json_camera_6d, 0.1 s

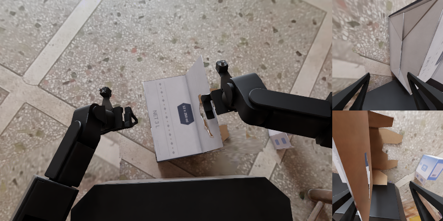R 170 -11 709, -4 24 97, 96 -25 10, 99. L -140 44 814, 44 18 88, 89 -23 -39, 84. Camera 950, 4 -24 -97
{"right": {"position": [0.170, -0.011, 0.709], "rotation": [-0.265, -0.940, 0.217, 0.964, -0.249, 0.099], "gripper": 0.099}, "left": {"position": [-0.140, 0.044, 0.814], "rotation": [-0.138, -0.956, 0.258, 0.890, -0.234, -0.392], "gripper": 0.084}}

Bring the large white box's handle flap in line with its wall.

{"right": {"position": [0.197, -0.013, 0.724], "rotation": [-0.270, -0.939, 0.213, 0.962, -0.254, 0.100], "gripper": 0.100}, "left": {"position": [-0.142, 0.035, 0.807], "rotation": [-0.133, -0.962, 0.237, 0.893, -0.220, -0.392], "gripper": 0.084}}
